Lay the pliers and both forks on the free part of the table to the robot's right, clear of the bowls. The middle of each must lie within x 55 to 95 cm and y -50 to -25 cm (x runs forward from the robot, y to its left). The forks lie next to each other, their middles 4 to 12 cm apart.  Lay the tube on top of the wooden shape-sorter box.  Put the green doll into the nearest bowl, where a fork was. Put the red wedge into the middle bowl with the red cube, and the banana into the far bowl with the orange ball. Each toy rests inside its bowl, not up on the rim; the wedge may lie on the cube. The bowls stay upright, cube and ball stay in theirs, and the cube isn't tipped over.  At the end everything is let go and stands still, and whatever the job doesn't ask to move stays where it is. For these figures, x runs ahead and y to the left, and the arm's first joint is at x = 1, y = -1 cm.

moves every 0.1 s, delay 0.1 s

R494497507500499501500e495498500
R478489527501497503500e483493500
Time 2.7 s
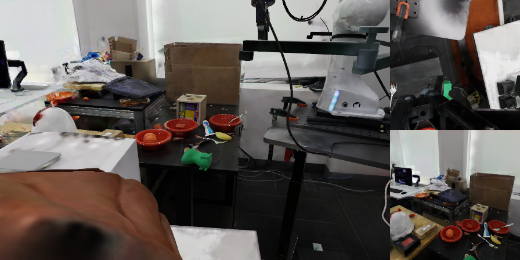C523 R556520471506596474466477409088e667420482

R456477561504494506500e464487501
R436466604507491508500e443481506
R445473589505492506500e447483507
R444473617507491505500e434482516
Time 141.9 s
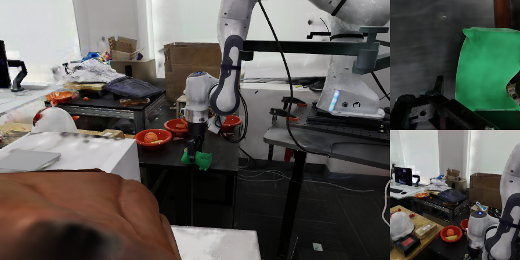C523 R503634486501600500470500405088e558472490

R499500500500497500500
R500500501500497500500
R500500501500497500500
R500500501500497500460
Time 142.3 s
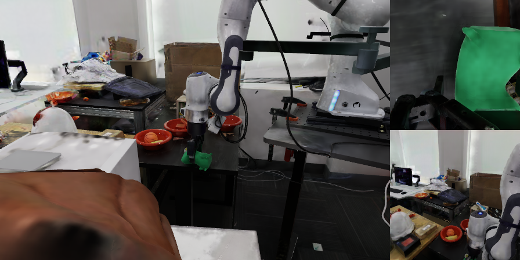C523 R502634486500600500470500405088e558472490

R500500501500497500460
R500500501500497500460
R500500501500498500460
R500500501500499500460
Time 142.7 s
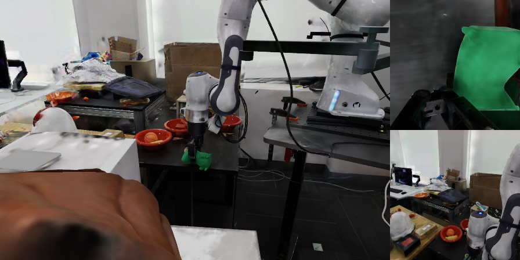C523 R502634486500600500472500404061e558472490

R501500501500499499460
R501501500500500499460
R500501500500500499460
R500501500500500499460
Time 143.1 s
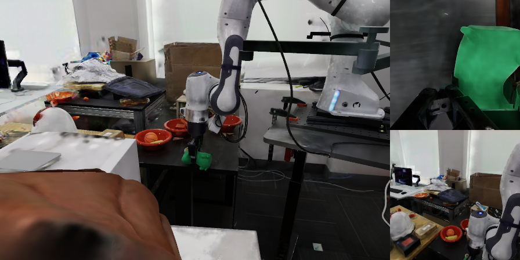C523 R502634486500600500472500404055e558472490

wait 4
R505488500
R510474501
R514466508
R519459516
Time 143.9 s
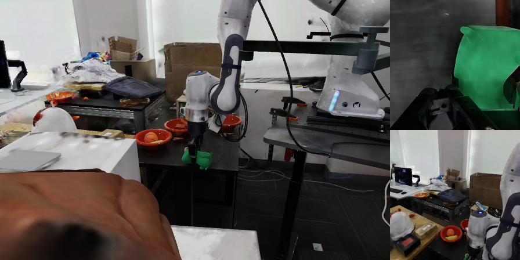C523 R502633487500600500473500404055e558470490

R521461526
R522466533
R522473537
R522477537
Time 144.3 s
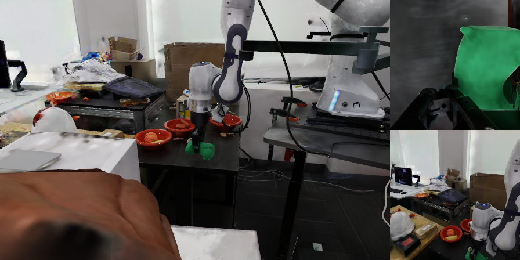C523 R506626494501600500472500404055e561463495

R521479536
R519480534
R518480533
R517480532
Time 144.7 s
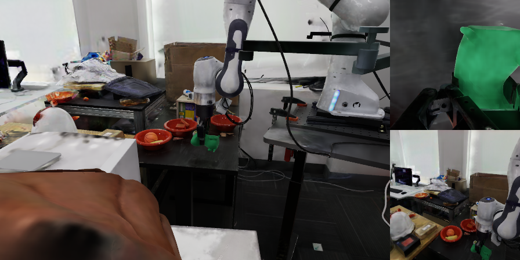C523 R511623507503600500472501404055e563460502

R516480532
R516480533
R515480533500500503490
R515480533500500503490
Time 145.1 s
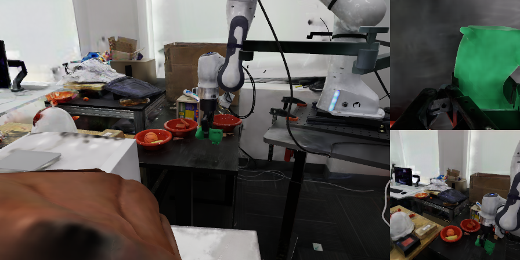C523 R516621517503600500472501404055e566457509

R515481533500500503490
R514481533500500503490
R514482533499500503490
R513482534499500503490
